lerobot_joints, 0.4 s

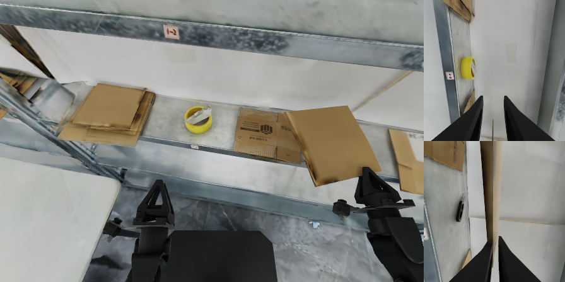R joints 34 45 17 -98 59 -39 23, 383 -358 117, 100 -1 1, -1 -1 100, 6. L joints -38 -10 -19 110 86 -19 23, 343 148 124, 100 2 0, 0 0 100, 25. Torso joints 0. Base. Camera 217 23 565, 49 1 -87, 0 -100 0
{"right_j1.pos": 33.5, "right_j2.pos": 45.1, "right_j3.pos": 17.2, "right_j4.pos": -97.9, "right_j5.pos": 58.8, "right_j6.pos": -38.6, "right_j7.pos": 22.9, "right_grip.pos": 6, "left_j1.pos": -38.0, "left_j2.pos": -9.5, "left_j3.pos": -19.0, "left_j4.pos": 110.2, "left_j5.pos": 85.6, "left_j6.pos": -18.6, "left_j7.pos": 23.2, "left_grip.pos": 25, "t1.pos": 0.0, "forward.pos": 0.0, "left.pos": 0.0, "turn_left.pos": 0.0}

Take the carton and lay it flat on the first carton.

{"right_j1.pos": 36.7, "right_j2.pos": 46.6, "right_j3.pos": 14.3, "right_j4.pos": -94.4, "right_j5.pos": 54.3, "right_j6.pos": -43.5, "right_j7.pos": 22.4, "right_grip.pos": 0, "left_j1.pos": -38.3, "left_j2.pos": -9.8, "left_j3.pos": -18.8, "left_j4.pos": 110.2, "left_j5.pos": 85.8, "left_j6.pos": -18.8, "left_j7.pos": 23.2, "left_grip.pos": 26, "t1.pos": 0.0, "forward.pos": 0.0, "left.pos": 0.0, "turn_left.pos": 0.0}
